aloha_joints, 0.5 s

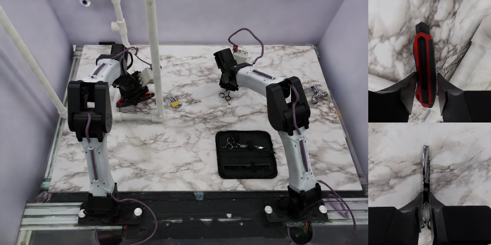R joints 24 136 103 -25 29 36, 525 -140 18, 61 -25 -75, -37 -93 1, 11. L joints -3 121 93 -49 22 66, 438 252 51, 18 -38 -91, -94 -33 -5, 36. Camera -193 82 942, 50 -2 -86, -2 -100 1
[-0.045, 2.109, 1.619, -0.854, 0.384, 1.151, 0.40, 0.412, 2.367, 1.796, -0.436, 0.502, 0.633, 0.13]

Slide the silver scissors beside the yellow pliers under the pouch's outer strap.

[-0.052, 1.695, 1.221, -0.625, 0.196, 0.669, 0.33, 0.412, 2.367, 1.796, -0.436, 0.502, 0.634, 0.05]
